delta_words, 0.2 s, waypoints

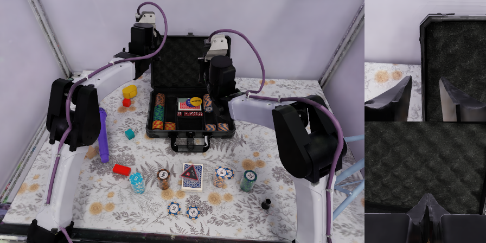R 82 497 679, -12 2 99, 99 -1 12, 0. L -120 510 789, 0 25 97, 100 1 0, 34. Camera 712, 0 76 65, 100 0 0

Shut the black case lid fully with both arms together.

R down 2 near 1 tipaway 0 L down 3 near 1 tipaway 0 open 1
